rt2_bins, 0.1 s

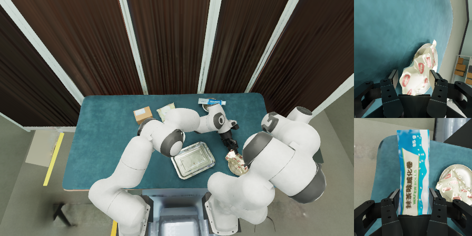R 245 -560 151, -26 10 -96, -13 98 13, 45. L 302 -369 43, -67 -39 -63, -54 -33 77, 53. Camera -91 -10 1191, 49 -1 -87, -4 -100 -1

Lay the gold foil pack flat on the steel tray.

0 128 128 128 128 128 128 239 127 127 128 127 127 127 140
